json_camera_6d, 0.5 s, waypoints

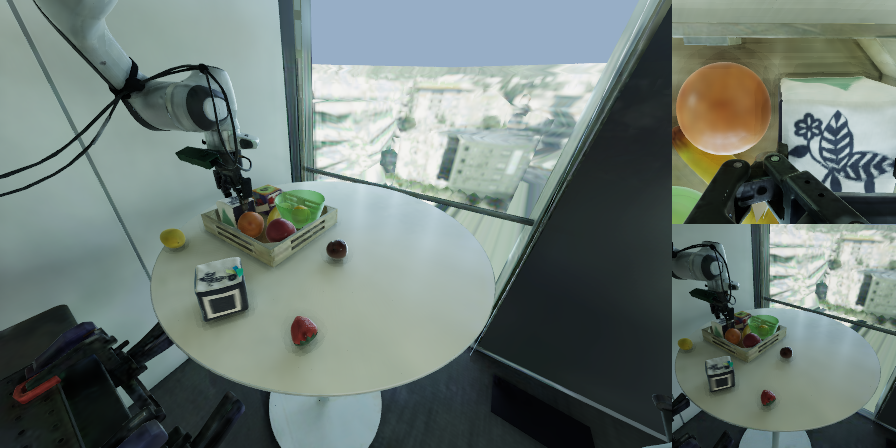R -302 -57 697, -4 87 49, -83 -30 47, 70. Camera 377, 3 -87 -50
{"arm": {"position": [-0.302, -0.057, 0.697], "rotation": [-0.558, 0.390, -0.732, -0.829, -0.304, 0.470], "gripper": 0.070}}

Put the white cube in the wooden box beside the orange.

{"arm": {"position": [-0.303, -0.057, 0.698], "rotation": [-0.561, 0.390, -0.730, -0.827, -0.303, 0.474], "gripper": 0.029}}
